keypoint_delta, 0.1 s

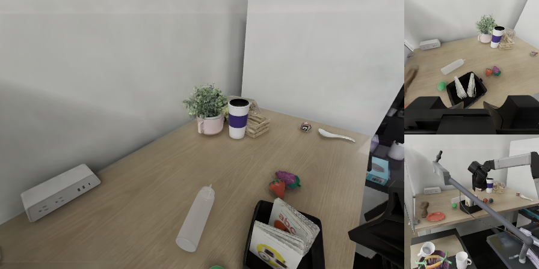R 229 262 147, -45 56 70, 85 2 53, 49. Camera 450, -2 53 85, 100 4 0

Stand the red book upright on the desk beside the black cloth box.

R499509500507504505509499503
